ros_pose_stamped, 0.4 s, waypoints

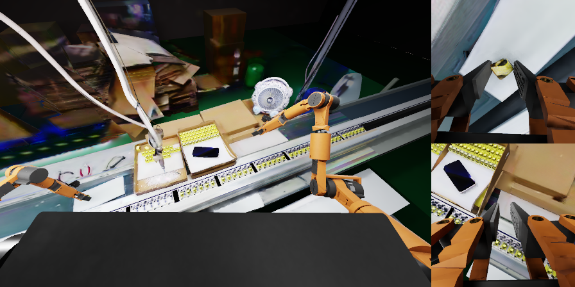R 584 -219 339, 32 38 -87, 76 -65 0, 18. L 309 694 119, 5 -1 -100, -40 -92 -1, 36. Base. Camera 55 -2 921, 61 0 -79, 0 -100 1
right_pose: {position: {x: 0.5842, y: -0.2194, z: 0.3391}, orientation: {x: -0.877, y: -0.404, z: -0.235, w: 0.111}}
right_gripper: {position: 0.0176}
left_pose: {position: {x: 0.3088, y: 0.6942, z: 0.1192}, orientation: {x: 0.979, y: -0.204, z: 0.027, w: 0.002}}
left_gripper: {position: 0.0359}
base: {forward: 0.0000, left: 0.0000, turn_left: 0.000}

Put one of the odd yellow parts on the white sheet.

right_pose: {position: {x: 0.5842, y: -0.2196, z: 0.3391}, orientation: {x: -0.877, y: -0.404, z: -0.235, w: 0.111}}
right_gripper: {position: 0.0186}
left_pose: {position: {x: 0.3095, y: 0.6942, z: 0.1024}, orientation: {x: 0.979, y: -0.204, z: 0.027, w: 0.002}}
left_gripper: {position: 0.0309}
